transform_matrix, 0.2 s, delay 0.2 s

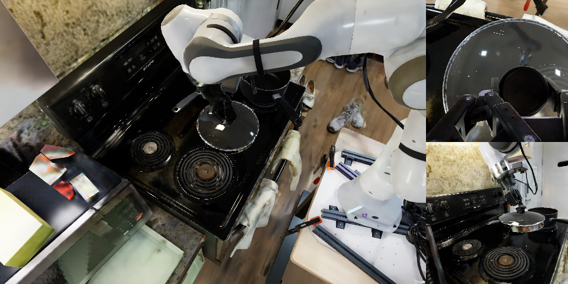R 514 114 257, -43 -10 -90, -23 97 0, 55. Camera 312 557 882, 27 -46 -85, -86 -51 0
matrix: -0.874 -0.230 -0.429 0.514 -0.207 0.973 -0.100 0.114 0.440 0.001 -0.898 0.257; gripper: 0.055

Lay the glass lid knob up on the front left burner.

matrix: -0.889 -0.147 -0.434 0.512 -0.134 0.989 -0.062 0.207 0.438 0.003 -0.899 0.242; gripper: 0.015
